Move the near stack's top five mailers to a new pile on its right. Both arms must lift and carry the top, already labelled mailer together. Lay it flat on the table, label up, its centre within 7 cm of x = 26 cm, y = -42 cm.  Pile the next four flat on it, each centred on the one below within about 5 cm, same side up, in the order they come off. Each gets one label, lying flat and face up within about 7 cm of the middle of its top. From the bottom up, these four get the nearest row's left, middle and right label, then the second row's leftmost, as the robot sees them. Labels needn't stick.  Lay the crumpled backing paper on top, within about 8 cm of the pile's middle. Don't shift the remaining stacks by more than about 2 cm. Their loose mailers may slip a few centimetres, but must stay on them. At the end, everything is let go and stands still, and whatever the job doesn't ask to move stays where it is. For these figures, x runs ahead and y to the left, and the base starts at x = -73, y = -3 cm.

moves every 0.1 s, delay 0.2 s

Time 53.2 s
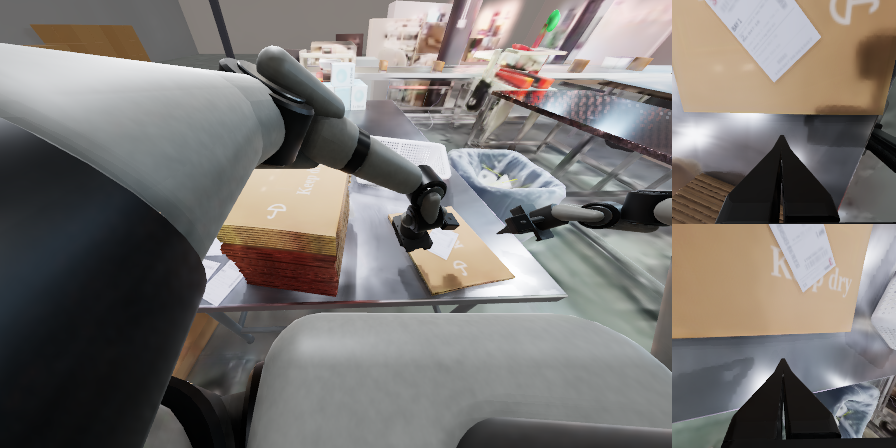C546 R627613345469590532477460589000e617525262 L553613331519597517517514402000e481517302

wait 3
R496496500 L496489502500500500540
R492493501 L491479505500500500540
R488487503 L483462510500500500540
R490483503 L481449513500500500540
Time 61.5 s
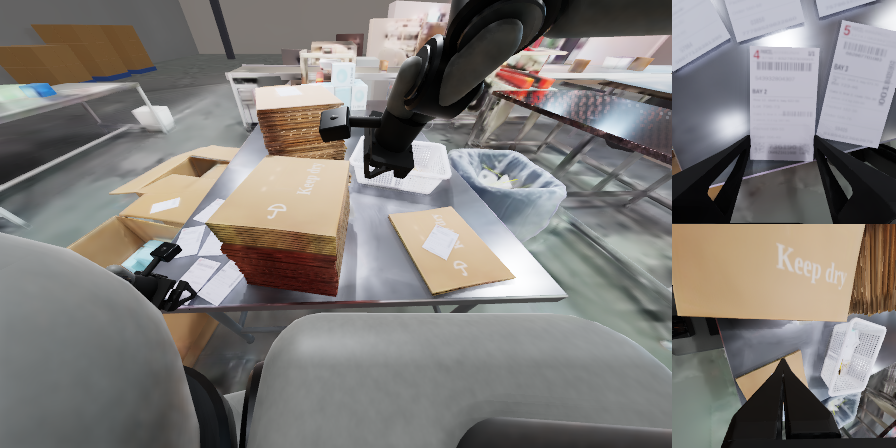C546 R516553329479591536506465593000e594493270 L397625303508593536597501476075e418509237

L502456502
L503446502
L509434507503501500500
L513429508503502500500
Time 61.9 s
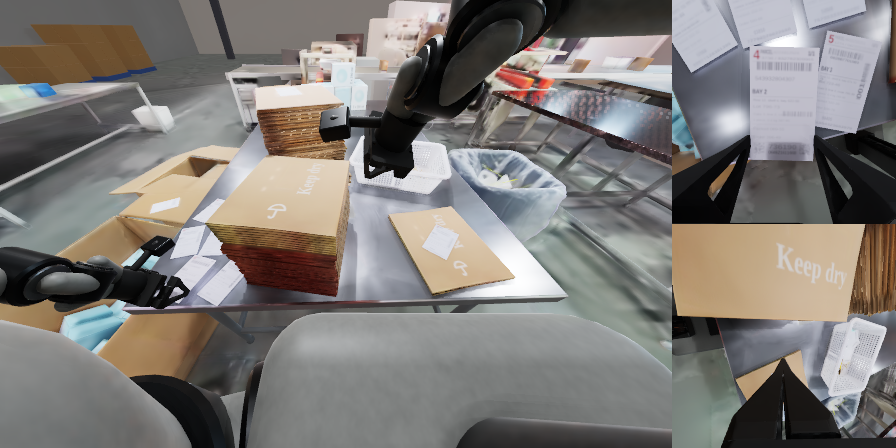C546 R516553329479591536506465593000e594493270 L397617301508594533597500476075e419507231

L517429507502503500500
L516429506502503500500
L518431506502503500500
L519432506
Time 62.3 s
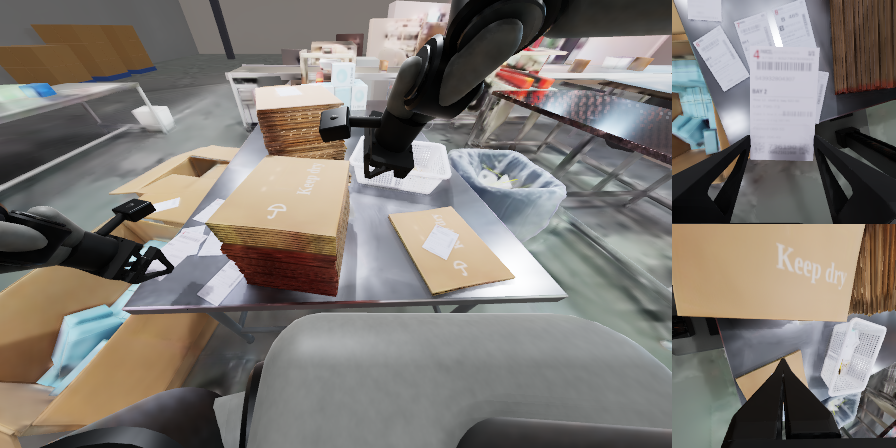C546 R516553329479591536506465593000e594493270 L403588303510594534596499473075e424507214

L529439512501505500500
L537445519501507500500
L550462528499517500500
L558475534499524499500
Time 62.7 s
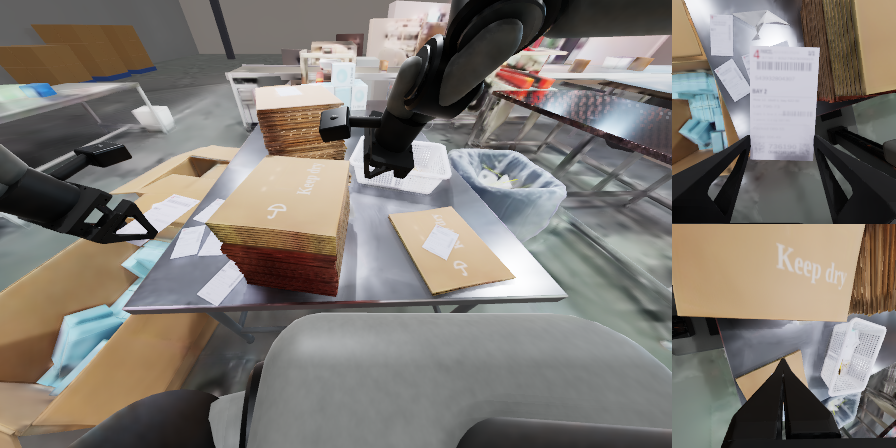C546 R516553329479591536506465593000e594493270 L412563306511593535595500470075e425507210

L561490537499526500500
L560498538499524500500
L562504538498523500500
L562504538497523499500
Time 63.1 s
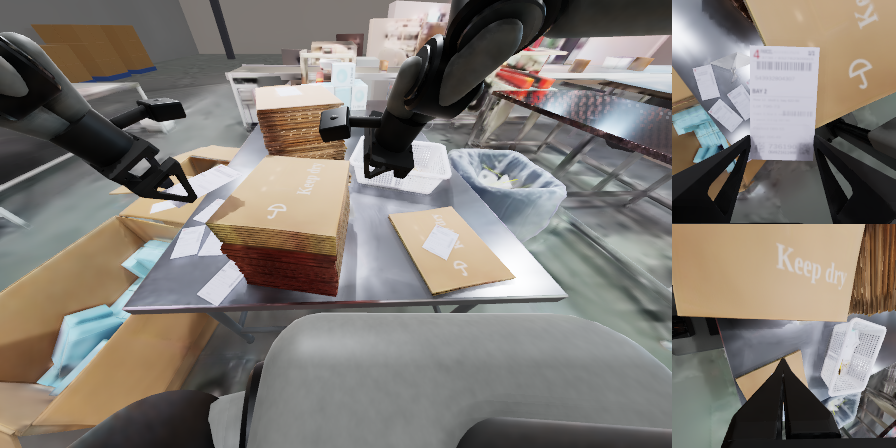C546 R516553329479591536506465593000e594493270 L430554318520593531585500447075e424501220

L555506535498521499500
L550508532498520499500
L536518522498514499500
L524525515499508500500
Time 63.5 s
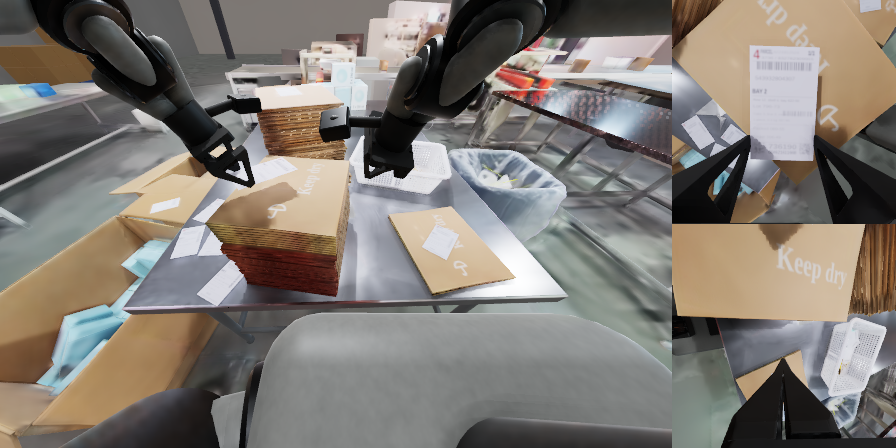C546 R516553329479591536506465593000e594493270 L455555334529593520563498422075e426495241

L511525507
L506521502
L503511500
L503505500
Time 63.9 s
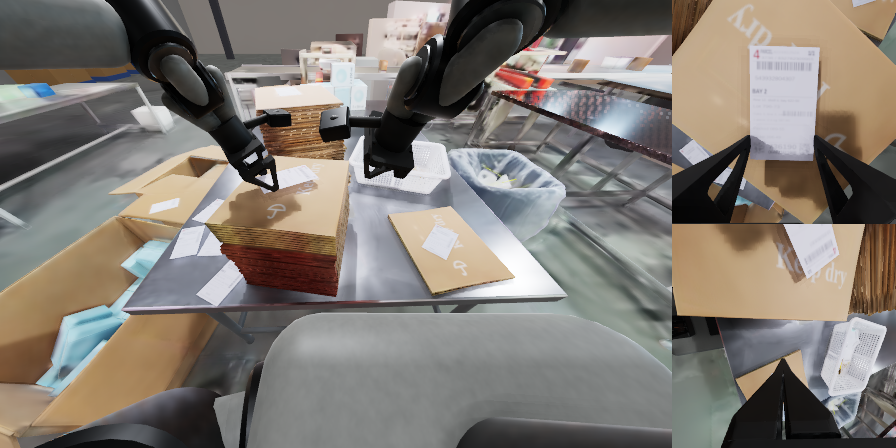C546 R516553329479591536506465593000e594493270 L463563340530594517555498416075e427496251

L503501500
L503501500
L503501500
L503501500
L502501500
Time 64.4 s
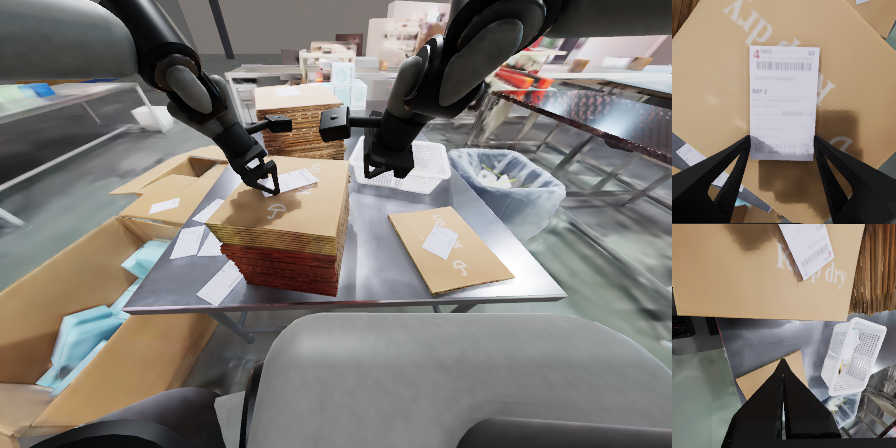C546 R516553329479591536506465593000e594493270 L463565340530594517555497417075e426496252

hold
hold
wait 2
L500499500500500500514
L500499500500500500514
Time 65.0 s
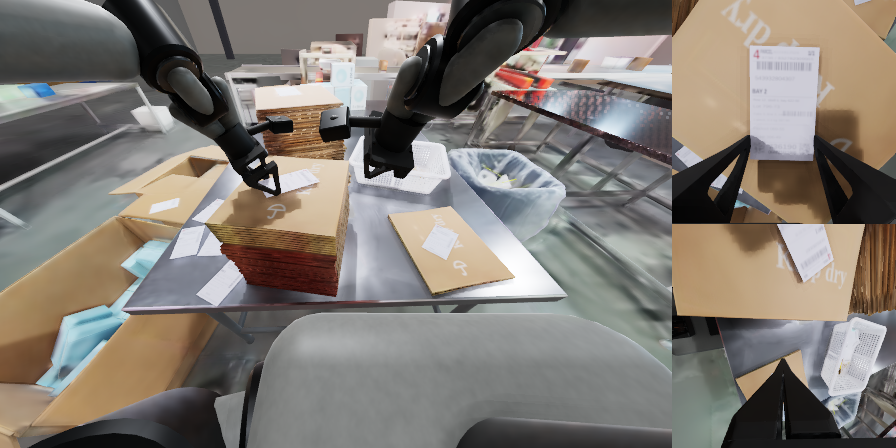C546 R516553329479591536506465593000e594493270 L463565340531594517555497416075e426496252

L500499500500500500510
hold
hold
hold
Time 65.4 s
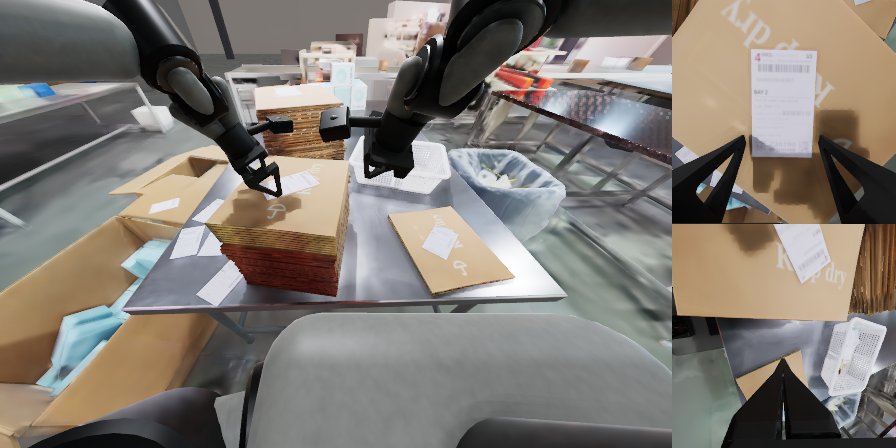C546 R516553329479591536506465593000e594493270 L463565340531594517555497416088e427496252

R498501501 L499489500
R496502501 L498479500
R494504500 L488476500502508502500
R493506500 L477476503504515504500
R493508500 L468485502504520505500
R493508500 L461493501504522505500
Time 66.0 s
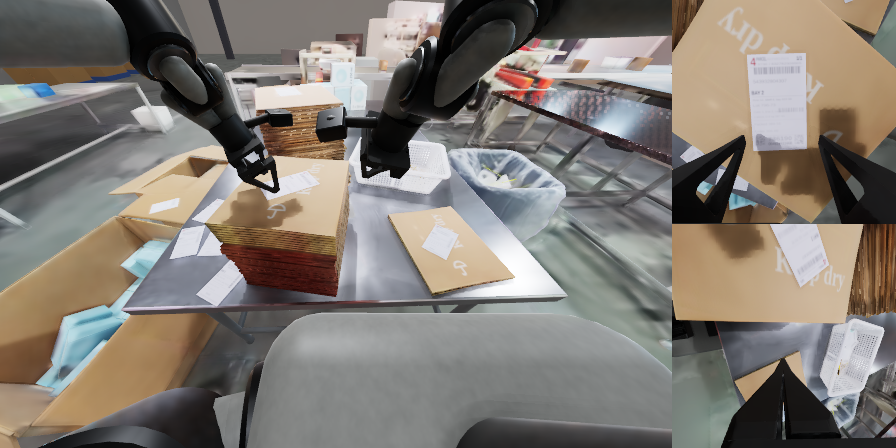C546 R514553330479591537506464593000e593493271 L463560339531594514547497412088e427495250

R493507500e493498505 L460499499503523505500
R494506500e493498504 L459499500503522506500
R494503500 L461500499503521506500
R493501500 L463499499503520505500
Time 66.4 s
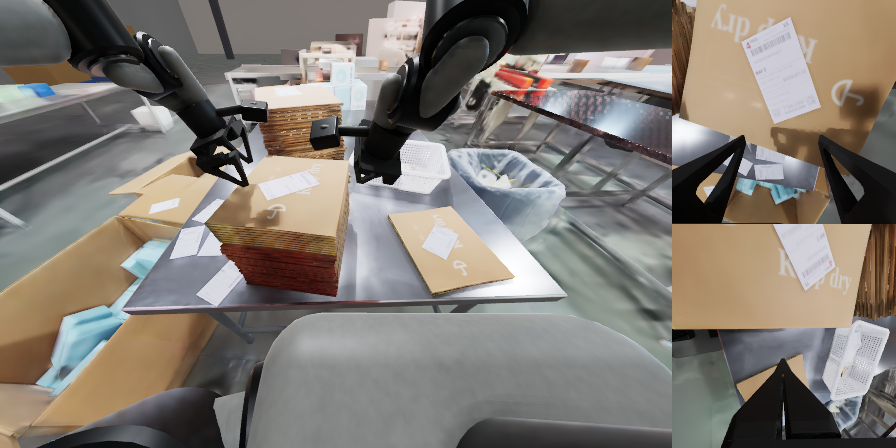C546 R512556330479591536507465593000e591494274 L450557340529595510514506401088e425497246

R495502501 L470498500503515504500
R496502501 L476498500502511503500
R497501500 L487498500500506502500
R498501499 L492497501
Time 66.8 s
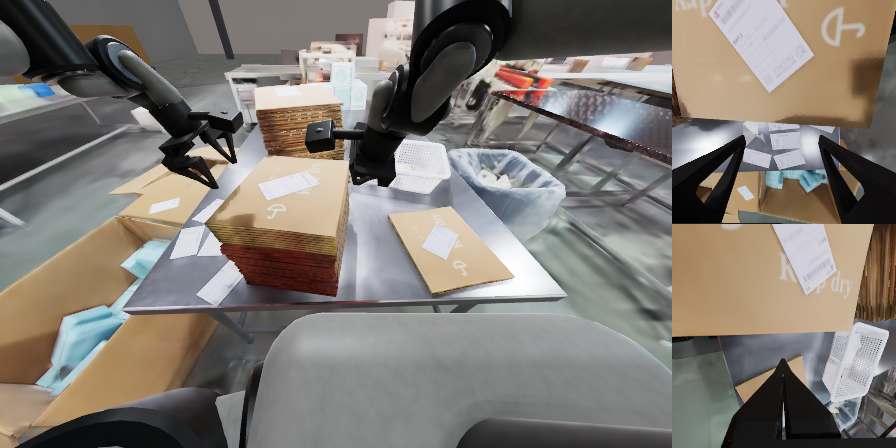C546 R510557330479591536506464593000e589494275 L438558340526596507487510401088e423499246

L496497500
L496497500
L496496500
L497497501
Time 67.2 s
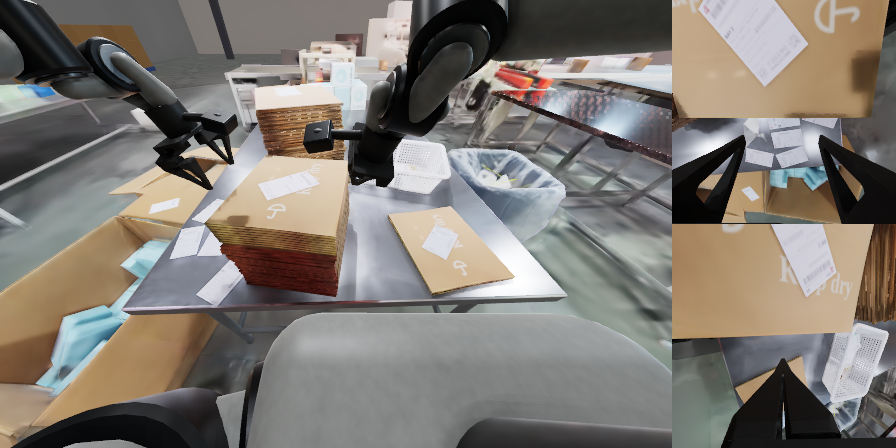C546 R510557330479591536506464593000e589494276 L437558340525597506484510402088e423499246

L498498501
hold
hold
hold
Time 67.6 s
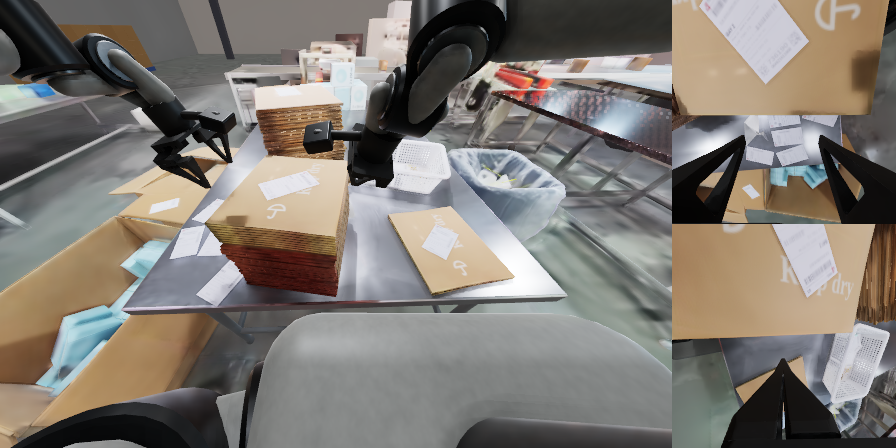C546 R510557330479591536506464593000e589494276 L436558340525597506484510402088e423499246

R500506508 L501506507500499500460
R500512516 L502512515500499500460
R501517520 L503517521500499500460
R499516519 L505517522500500500460
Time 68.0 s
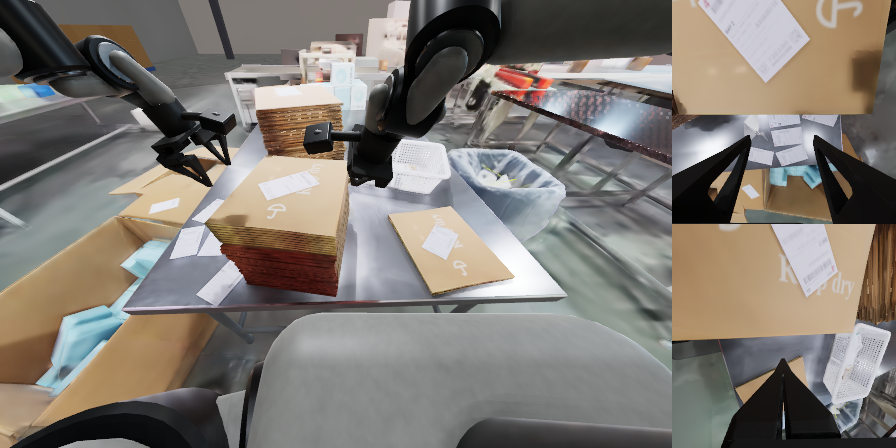C546 R510559332479591536507464593000e589495277 L435559341524597506485510402064e423499248

R498516514 L504516518501500500462
R498516511 L503515514501499500478
R498515505 L502513508
R498512502 L502512504
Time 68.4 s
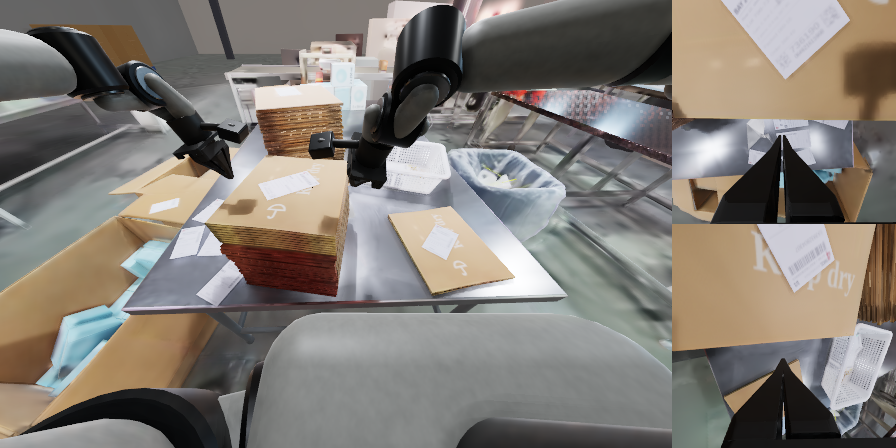C546 R510564339479591537507464593000e588498281 L436565348524597506485509402001e423501255

R497510501 L501511501
R497510501 L501512500
R496506501 L504509499
R493502501 L507505499
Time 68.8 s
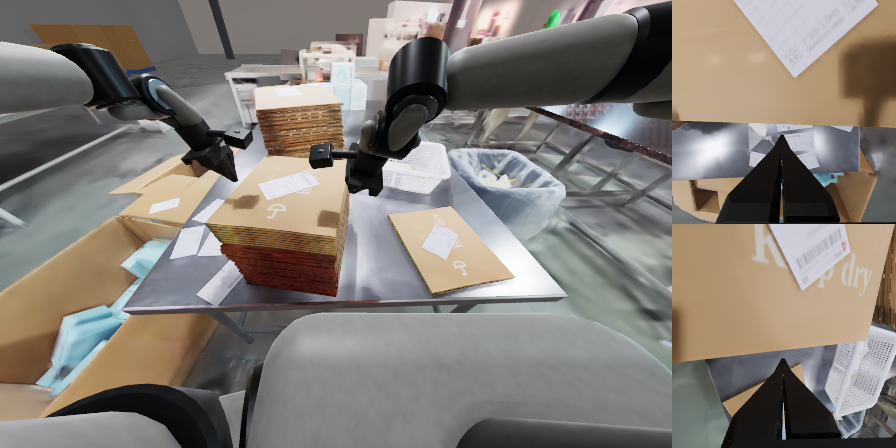C546 R510570340479591535507465594000e587501284 L437568350524597507486511402000e423502257

R491498502 L511501499
R491499502 L511501499
R491498501 L511500499
R491498501 L510499500
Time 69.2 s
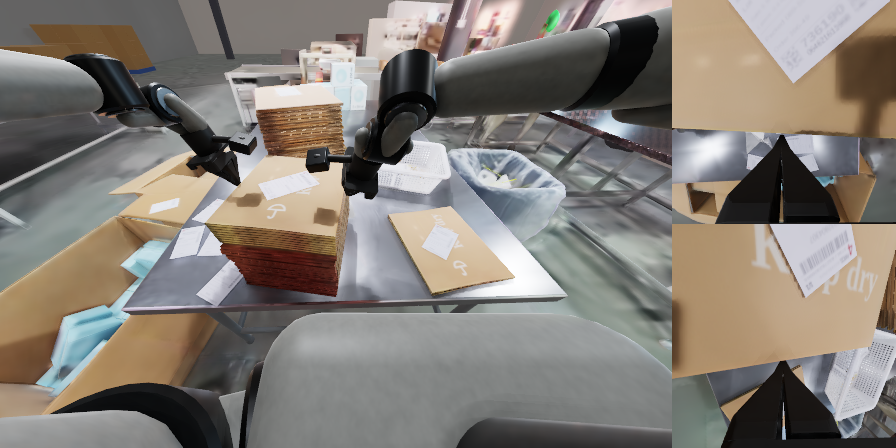C546 R508572340479591536506465593000e586502286 L438571350524597506486510401000e423502257

R490494500 L511495499
R487490499 L514492497
R485482497e493497504 L517484495
R481476496501497501500e492494502 L519479494500503498500
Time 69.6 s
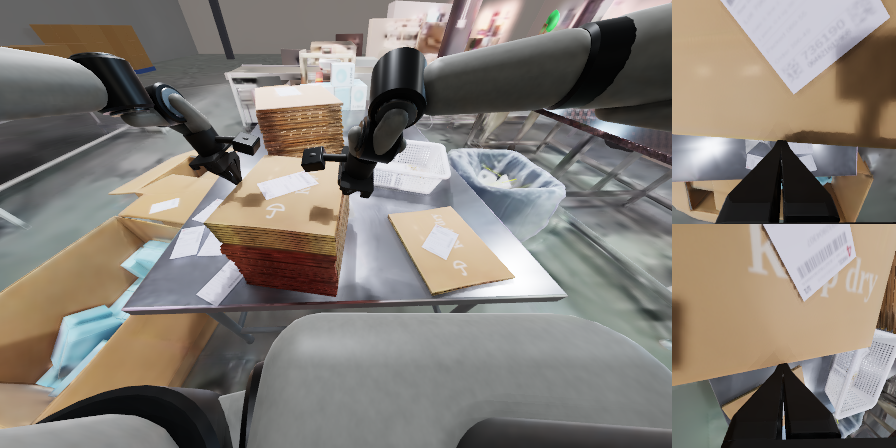C546 R506572341481591536507465593000e583503288 L439571349523597507488510401000e424502257

R480474493501496502500 L520478492500503498500
R480476489500496502500 L522480491500504497500
R481482490501495503500 L523486493499505496500
R481488492501495503500 L523493496499505496500
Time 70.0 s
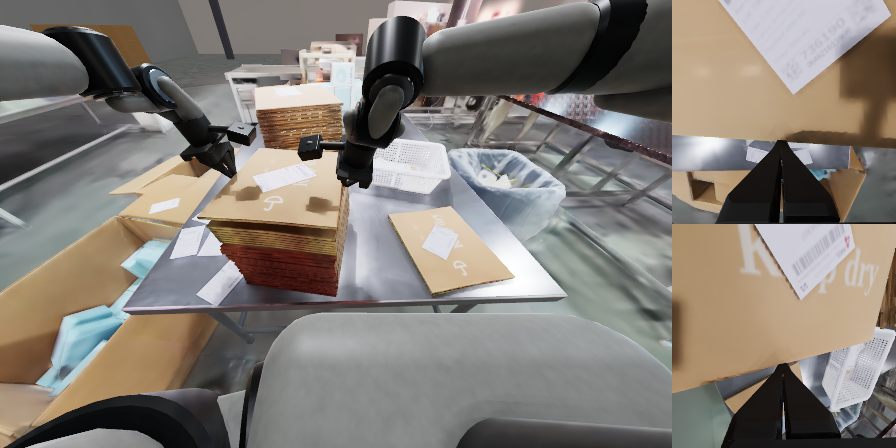C546 R506566342484592537510465593000e582501288 L438566348520598508490510401000e424500254

R482493493500495503500 L524497498499505496500
R482493493500495503500 L524497499500505496500
R482493493501494503500 L524497499500505497500
R482493493501494503500 L524497499500505497500
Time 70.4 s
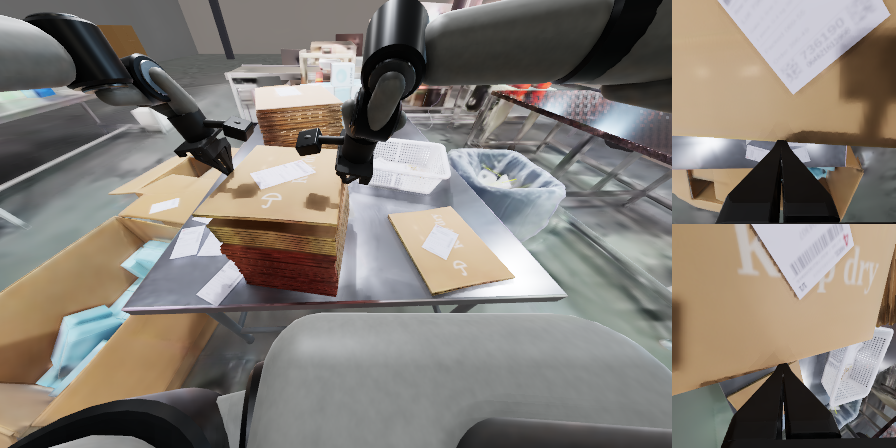C546 R506564341484592537510465593000e581500288 L438563347520598508491510401000e424499252

R482493493501495503500 L524497499500505497500
R481493493500495503500 L524498498500506496500
R482493493500494503500 L524498498499506496500
R482493494501494503500 L524498498499506497500
R482492494501495503500 L524498499500506496500
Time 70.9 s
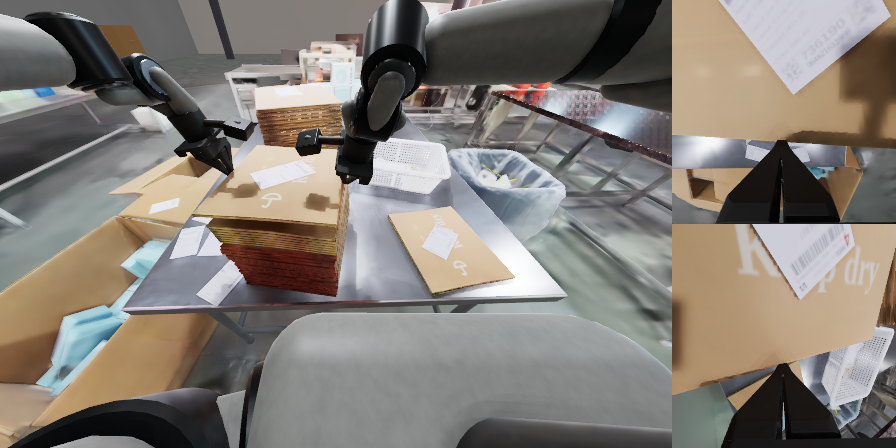C546 R506564341485592536510465593000e581500288 L438563347520598508491510401000e424499252

R482492494501495503500 L524498499500506496500
R482492495502495503500 L524498499500506496500
R493492496502494503500 L535497499500505497500
R504492497502493503500 L546497498500504497500
R524492500501492503500 L565497497500503496500
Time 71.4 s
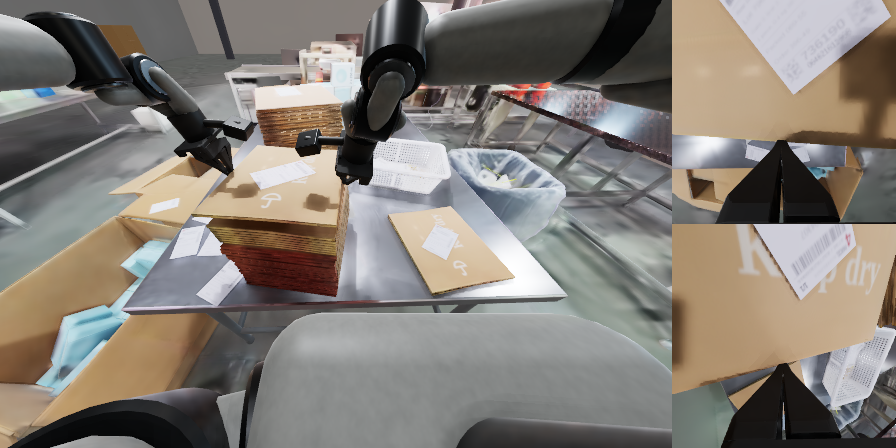C546 R506564341485592536510466593000e581500288 L438563346520598508491510401000e424499252

R535491501501491503500 L577496497500502496500
R545490502502491503500 L586496496500503497500
R546490501502490502500 L587496494501503497500
R547491501502490502500 L588498492500502497500
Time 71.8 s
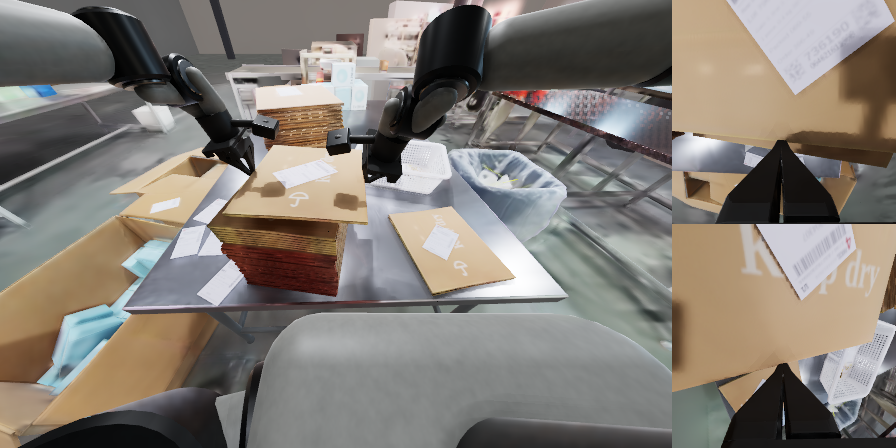C546 R518564342482592535506466594000e592498278 L451563347520598509497510401000e426497253

R546492500501490502500e527504457 L586498491499502497500
R545493499501490501500 L586497491500502498500
R545495498500490501500 L586495491501502498500
R545499498499490501500 L587496489500503498500
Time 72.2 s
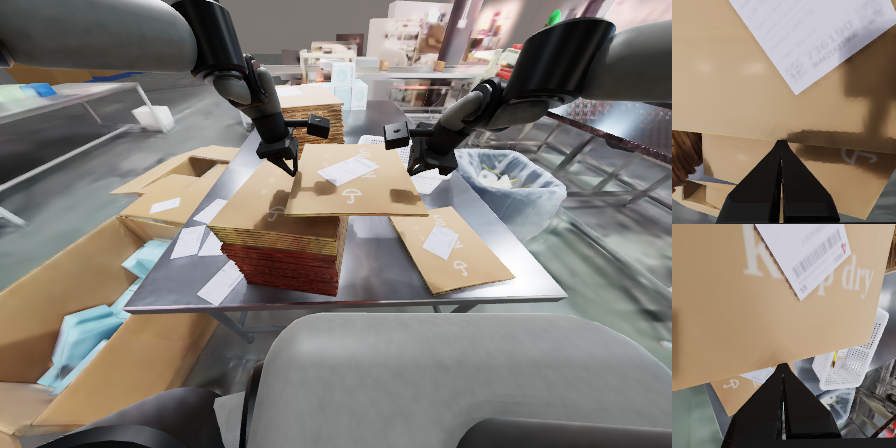C546 R546561347479590537500462593000e605499258 L479563347520597512504511401000e433494262

R546501499499490501500 L587497488500503498500
R543508499499489501500 L585504487500502498500
R541513500499489502500 L583510488500501497500
R535522499499489502500 L578520488500501497500
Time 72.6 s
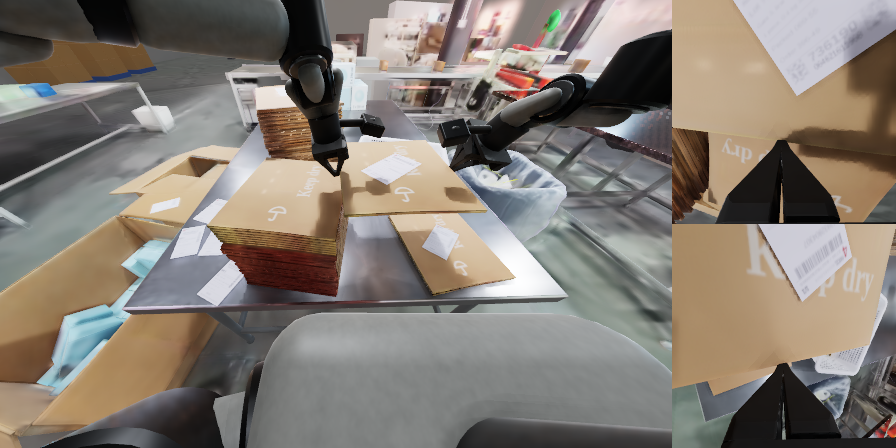C546 R572561349477590537494461592000e610501246 L504562347518597515510513401000e444493274

R531528499499489501500 L575527487499502497500
R524536498499490501500 L567534486499503497500
R520540500500492502500 L563537487500503497500
R512546499499492503500 L556543486499502497500
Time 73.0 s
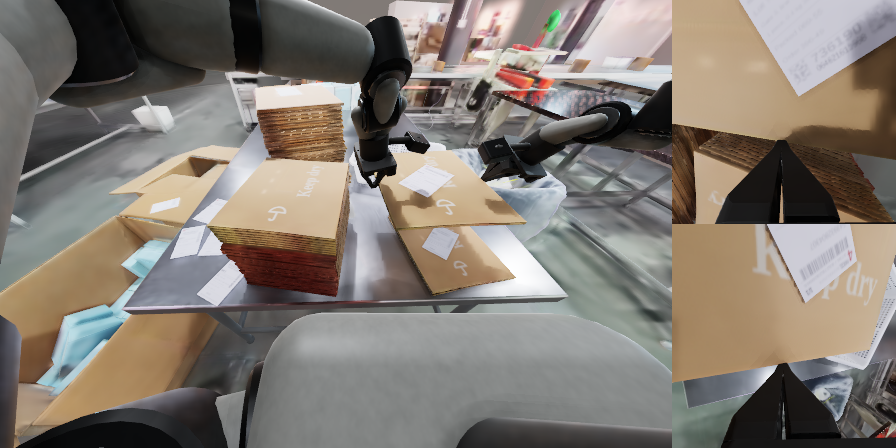C546 R594571350475591534487462591000e612504245 L526572346517597517515514402000e457498289

R507550499499492503500 L551547486499502497500
R501553500500491503500 L544551486499502497500
R500553501500491503500 L544551486499502496500
R500552501499492503500e507529524 L544548486499502496500
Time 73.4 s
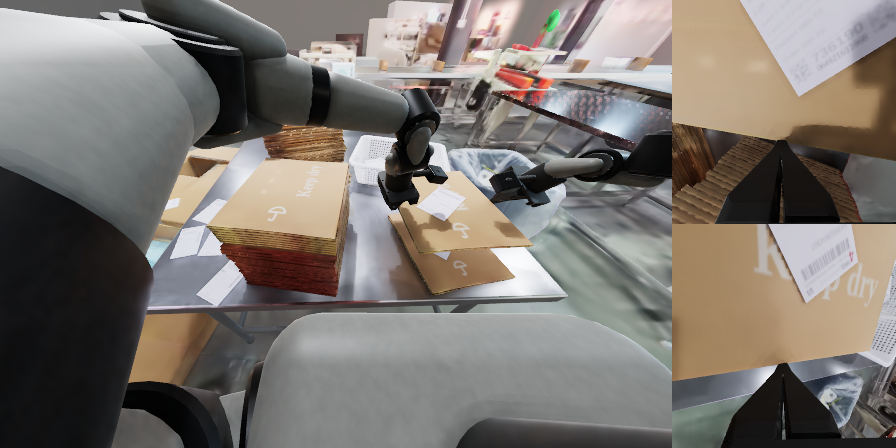C546 R609589349475591534484462591000e614510251 L541590344515597518517516403000e469511300

R499551501499492503500e506531523 L543546486499501496500
R496547498499493504500 L540538487499501496500
R495544495498493503500 L537531487499502495500
R488529500499493503500 L531520490500502495500
